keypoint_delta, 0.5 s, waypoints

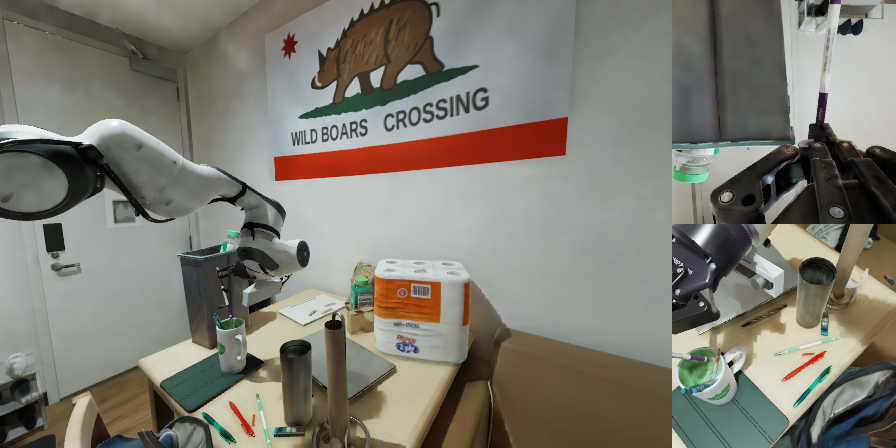R -371 248 834, -83 28 48, -51 -6 -86, 6. Camera 575, 0 11 99, 100 2 0

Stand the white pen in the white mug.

R492483524487478490495480499
